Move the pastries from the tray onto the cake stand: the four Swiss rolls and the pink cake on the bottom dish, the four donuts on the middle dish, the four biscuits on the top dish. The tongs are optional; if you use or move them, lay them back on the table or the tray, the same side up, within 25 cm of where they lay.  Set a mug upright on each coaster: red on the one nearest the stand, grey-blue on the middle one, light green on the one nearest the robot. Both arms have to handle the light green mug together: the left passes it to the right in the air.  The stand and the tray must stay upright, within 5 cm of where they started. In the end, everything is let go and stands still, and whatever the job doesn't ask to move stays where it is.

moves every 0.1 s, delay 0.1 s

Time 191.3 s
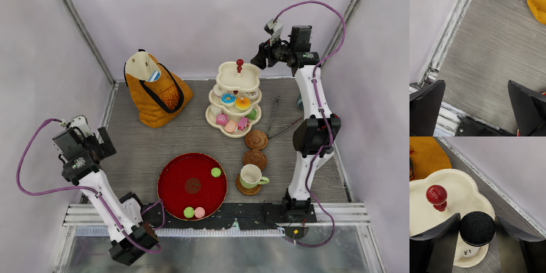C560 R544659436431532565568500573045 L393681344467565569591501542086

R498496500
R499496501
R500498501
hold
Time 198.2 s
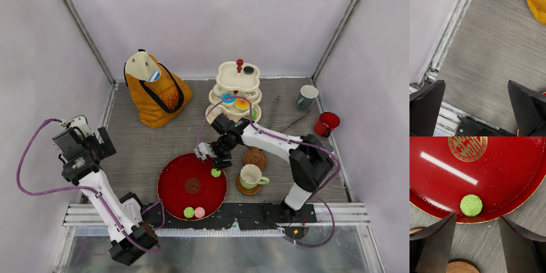C560 R498720342445580474454497589057 L393681344467565569591501542086

R502520494499497496500
R505517496498498496500
R506516496498498496500
R506516496497498496500
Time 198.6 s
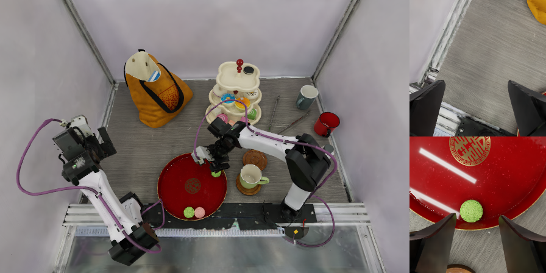C560 R497721342446580475452496588057 L393681344467565569591501542086

R506516495497498496500
R505514495497498496500
R504509497498499497500
R502503498
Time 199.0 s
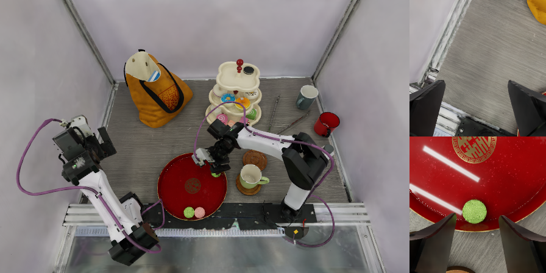C560 R498725341449581472451499587057 L393681344467565569591501542086

R502500499
hold
hold
R499507500501501501500
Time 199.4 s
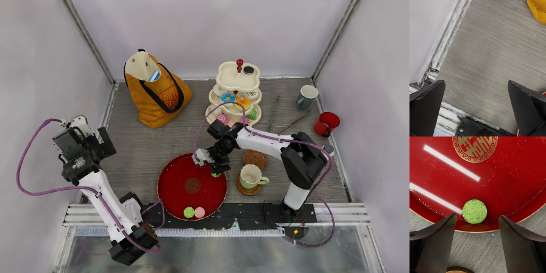C560 R498725341449581472451499587057 L393681344467565569591501542086

R497515500502502502500
R497522500502502502500
R494524502502502502500
R493521505502502502500
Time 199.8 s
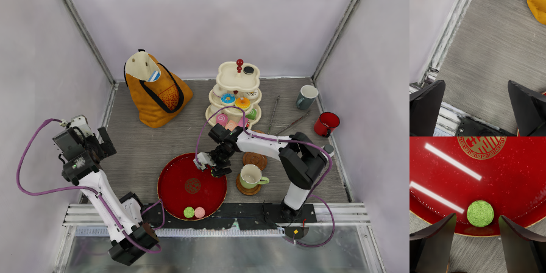C560 R500732339450582472450499587057 L393681344467565569591501542086

R494521505
R496518503500502501500
R497515502
R496509502
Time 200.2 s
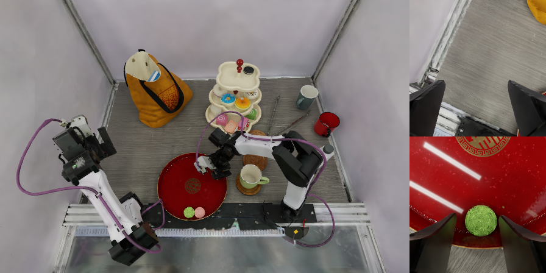C560 R500738339450582472450500587057 L393681344467565569591501542086

R496504502
R496502502
R496502502
R496502502
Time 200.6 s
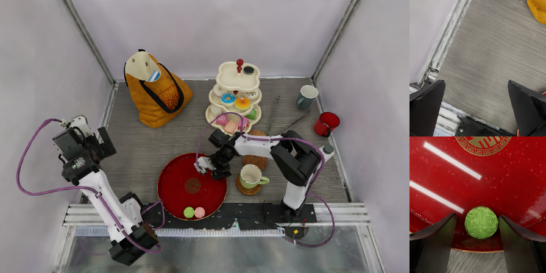C560 R500738339450582472451500587056 L393681344467565569591501542086

R497502502
R498502502500501500494
R499502501500500499494
R500502501500500499487
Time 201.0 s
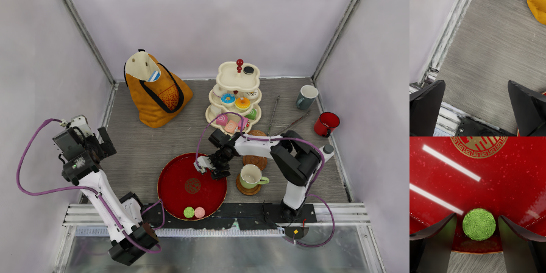C560 R499738340448581472452499588051 L393681344467565569591501542086

R500502501500500499487
R501502501500500499487
R501502502501500499487
R501502502501500499494
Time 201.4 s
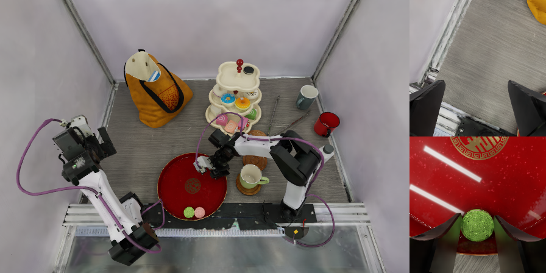C560 R499738339448581472452500588042 L393681344467565569591501542086

R501502502501500499494
R501502502501500499494
R501502502501500499504
R501502502
R501502502
R501502502
R501502502
R501502502
R501502502
R501502502
R501502502
R501502502
R501502502
R501502502
R504494500500500497500
R506486497499500496500
R507476497499500496500
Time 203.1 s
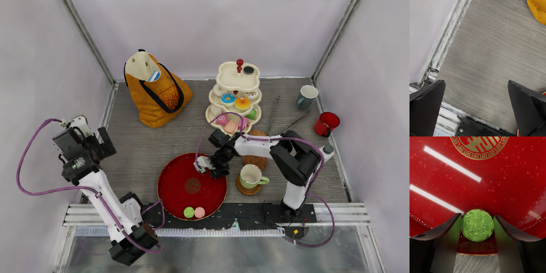C560 R499738339448581472452500588042 L393681344467565569591501542086

R506467498499500497500
R504456498
R503448498
R507442504499504503500
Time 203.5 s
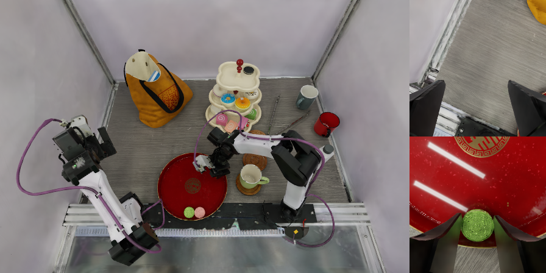C560 R500733339452583471452503588042 L393681344467565569591501542086

R512439509498507505500
R524434520496515506500
R533428529494521508500
R538422537494526511500
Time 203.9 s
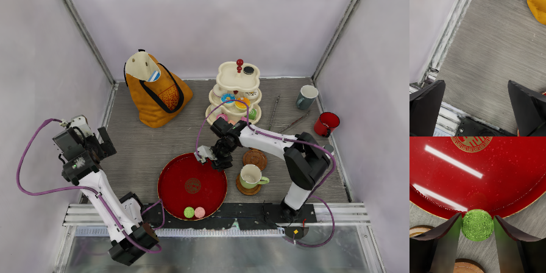C560 R506718349445581480466501594042 L393681344467565569591501542086

R539420538494528513500
R538422537495529514500
R538424536495529515500
R537424537496529515500
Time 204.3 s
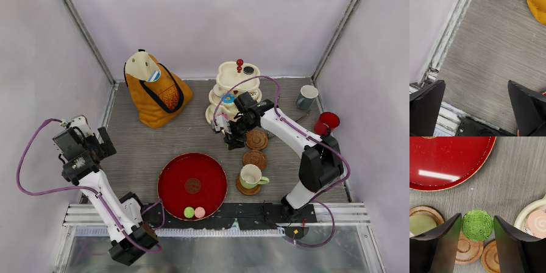C560 R519700367434575499498499600042 L393681344467565569591501542086

R536423539497530516500
R534422540498531516500
R532425542499531516500
R529429545499531516500
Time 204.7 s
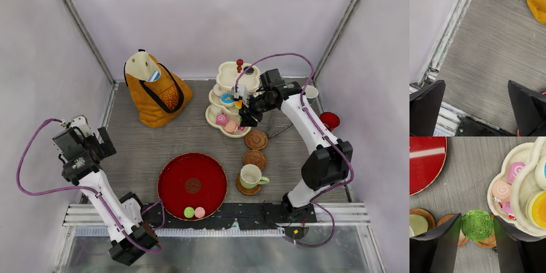C560 R532680384430567525531496595042 L393681344467565569591501542086

R527432549500532516500
R525436554501532515500
R523435559504533515500
R520441561507531512500
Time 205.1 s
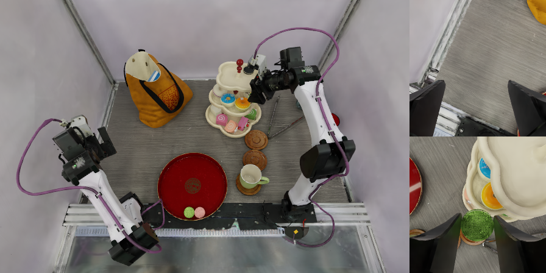C560 R539666400433559545555500583042 L393681344467565569591501542086

R517448560508530511500
R512459551508524508500
R508466544508519507500
R503480528507511505500
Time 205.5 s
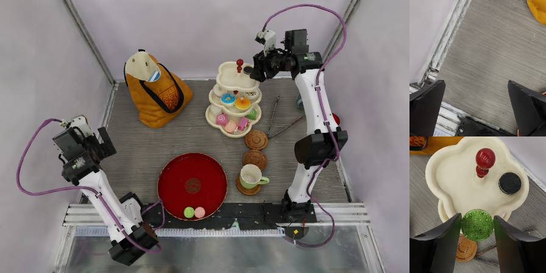C560 R542659418442553562573500568042 L393681344467565569591501542086

R498490516505506503500
R498489505505503502500
R498487501505501502500
R499484499505501502500
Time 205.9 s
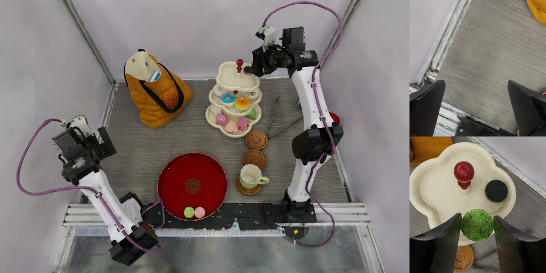C560 R542661423445552565577501564042 L393681344467565569591501542086

R500482498505501502500
R500481498505501502500
R500481497504501502500
R500482496504500502500
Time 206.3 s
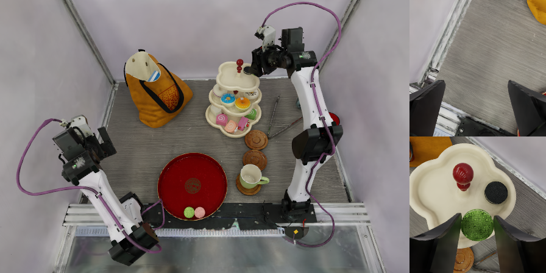C560 R542661424445551566577501564042 L393681344467565569591501542086

R500483496504500502500
R500484496504500501500
R500484496504500501500
R501486496503500501500
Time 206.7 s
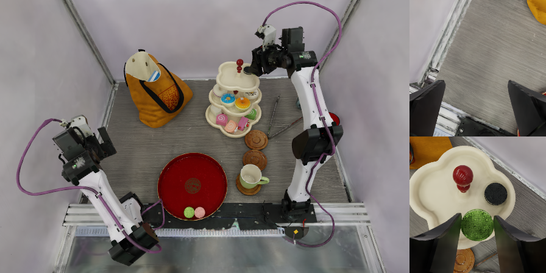C560 R542659423445550567577501563042 L393681344467565569591501542086

R500490497
R500495499
hold
hold
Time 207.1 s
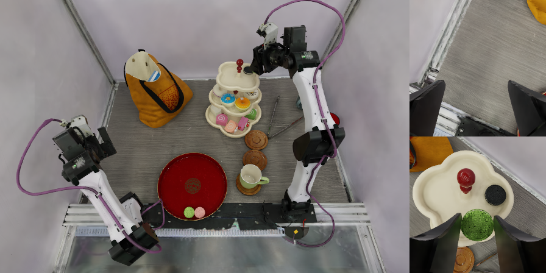C560 R542656423445548568577500563042 L393681344467565569591501542086

hold
R498508507500505499500
R496516514499511498500
R491525517499511498500
R487533518497508498500
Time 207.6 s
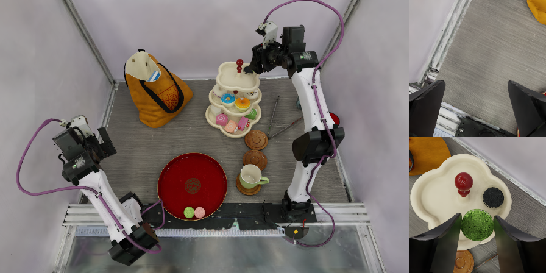C560 R540657425448547571580499560042 L393681344467565569591501542086

R490537515497505498500
R495536515498504498500
R499541511497503498500
R500540505495502498500
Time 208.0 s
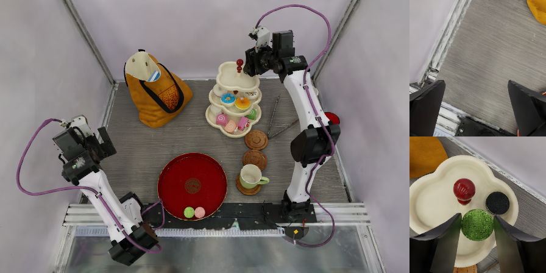C560 R537665428450549572582499557042 L393681344467565569591501542086

R500529503496501498500
R500516501
R500510502
R500511501
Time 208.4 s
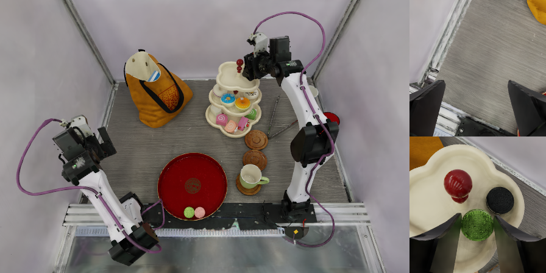C560 R537669428450550571582500557042 L393681344467565569591501542086

R501511500498501499524
R501512500498501499524
R501512500498501498519
R501509499
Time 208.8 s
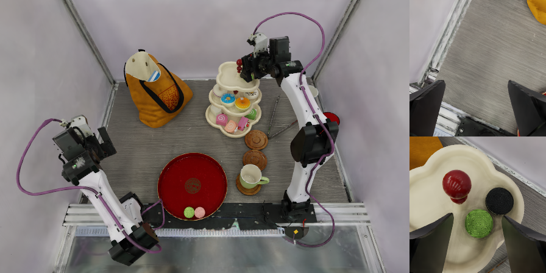C560 R537671428451551571582500557065 L393681344467565569591501542086

R500504500
R500503499
R500502499
R500502500
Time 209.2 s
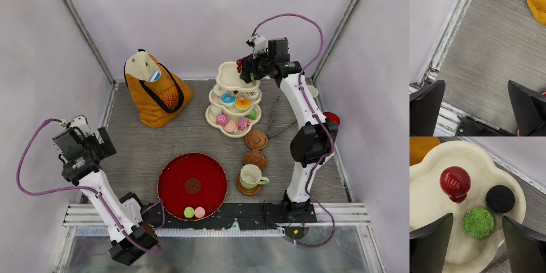C560 R537672428452552571583500556065 L393681344467565569591501542086

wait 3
R504495492
R508490484498499500500
R513484476
R516478470497499500500
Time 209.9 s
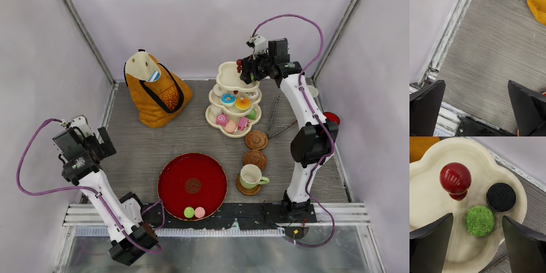C560 R538671426452553570583500556065 L393681344467565569591501542086

R520470466
R524467465
R522470469499500500500
R518471474501500500500
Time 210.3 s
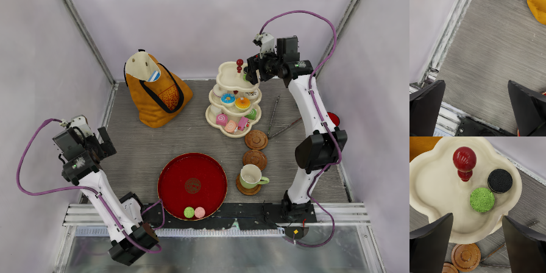C560 R543663418453553570583500555065 L393681344467565569591501542086

R507482468500502499500
R499492463499503498500
R486510449495506497500
R475524440493508496500
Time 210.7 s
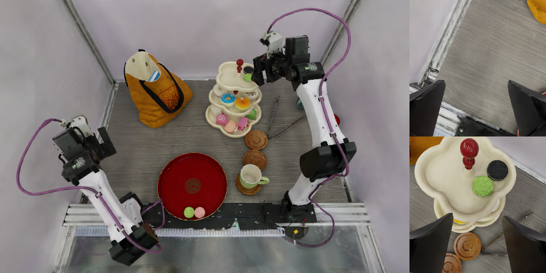C560 R542660404456555571585498553065 L393681344467565569591501542086

R466535436491509497500
R465537439492511497500
R466538445493513498495
R466540448493514498495
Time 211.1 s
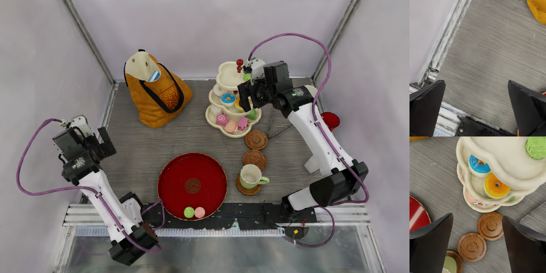C560 R529670383459563566585500553064 L393681344467565569591501542086

R465542449493515498494
R465542449492515498500
R464541449493515498500
R464542449492515498500
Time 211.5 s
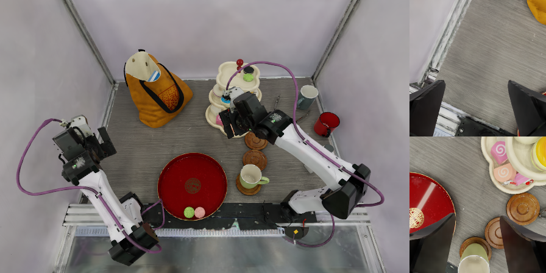C560 R514683363463570561586501550059 L393681344467565569591501542086

R464544447492515498500
R464549447491515496500
R465555446489515494500
R466557445489514492500
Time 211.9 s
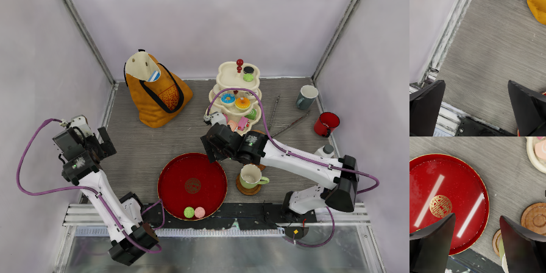C560 R496697340466576555588505547059 L393681344467565569591501542086

R467556444490514492500
R466551444491513492500
R463544446492513494500
R462540448493512495500
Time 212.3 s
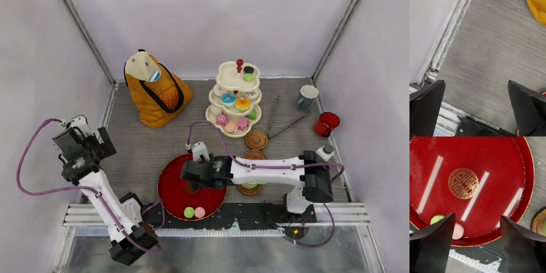C560 R484711321473584548590504543059 L393681344467565569591501542086

R468537455495511494500
R473535460496509493500
R482527472498507493500
R489521482499505494500
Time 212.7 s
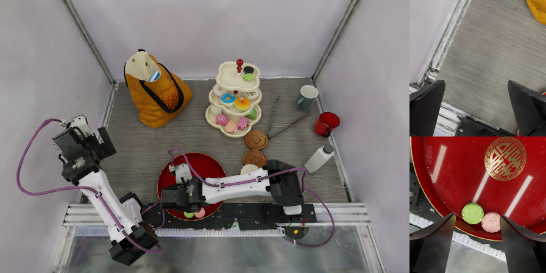C560 R471722306477587544592505539059 L393681344467565569591501542086

R499513493500504494500
R504508500501503495500
R507507503501503494500
R508507503501502494500
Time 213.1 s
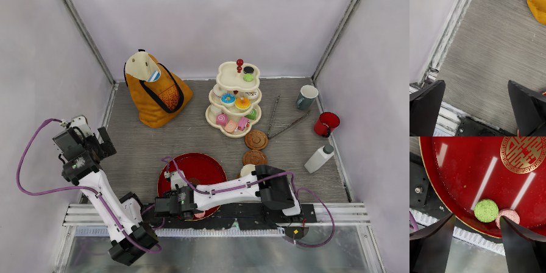C560 R469723303477587543593506537059 L393681344467565569591501542086

R508507503501502494500
R508507503501502494500
R507507503501502494500
R506505503501501496500
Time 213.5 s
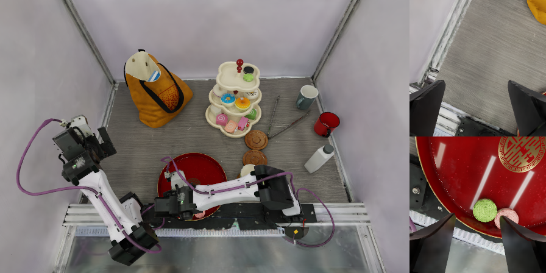C560 R470724303480588543593503536059 L393681344467565569591501542086

R504503503
R502500503
R501499502
R501499502
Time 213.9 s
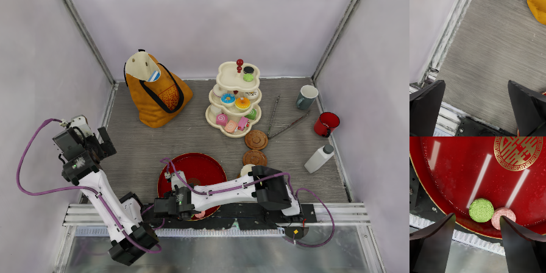C560 R471725303482588543593501536059 L393681344467565569591501542086

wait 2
R499507502502498502500
R497514504504497504500
R498522503503497504500
R497523502502498504500
R494519501501498504500
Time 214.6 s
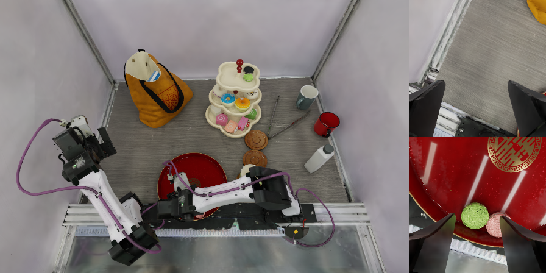C560 R473732304483588545593499536059 L393681344467565569591501542086

R493518501501498504500
R495518501501498502500
R499519501501498500500
R499516501
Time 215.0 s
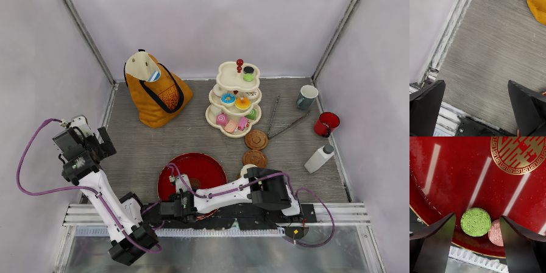C560 R472736304481587545593502536059 L393681344467565569591501542086

R499512501
R499508501
R500507501
R500507501
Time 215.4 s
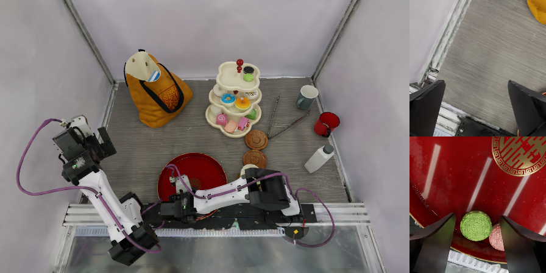C560 R472737304481587545593502536059 L393681344467565569591501542086

R500507501
R500506500501498499494
R501505500501499499494
R501503500500499499487
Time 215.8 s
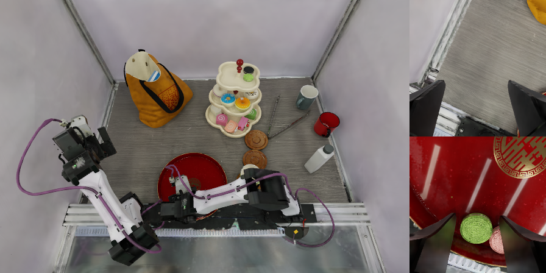C560 R472738305480587546593501538053 L393681344467565569591501542086

R501503499500500499487
R501503499499500499487
R500502498499500500487
R500502498499500500487
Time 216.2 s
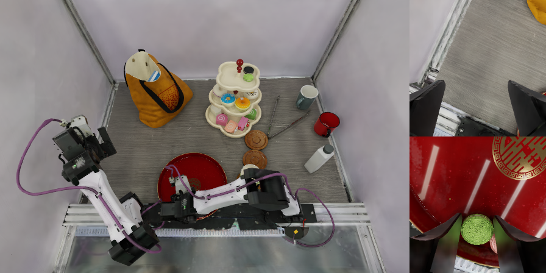C560 R472738305481586547592500538041 L393681344467565569591501542086

R500502498499500500487
R500502498499500500494
R500502498499500500494
R500502498499500500494
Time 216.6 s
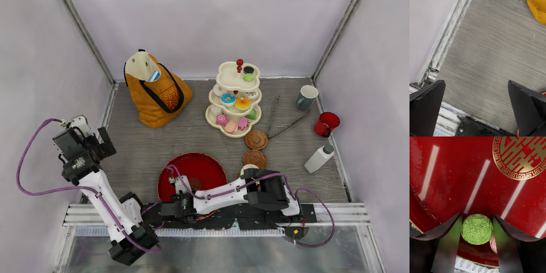C560 R472738305481586547592500538041 L393681344467565569591501542086

R500502498499500500504
R500502498
R500502499
R500502499
R501502499
R500502499
R500502499
R500502499
R500502499
R500502499
R500502499
R500502499
R500497499
R500492500
R500492500
R500492500
R500492500
R499492500
R499492500
R499492500
R499492500
R499492500
R499492500
R499492500
R499492500
R499492500
R499492499
R499492499
R499492500
R498492502
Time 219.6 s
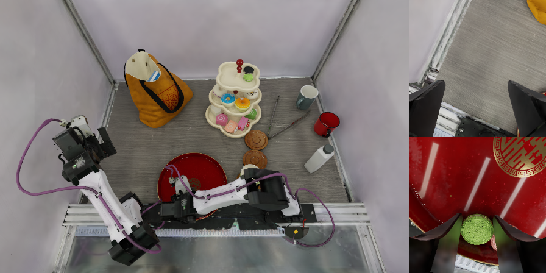C560 R473738304481587545592500538041 L393681344467565569591501542086

R497493503
R496493502
R496494502
R497494502
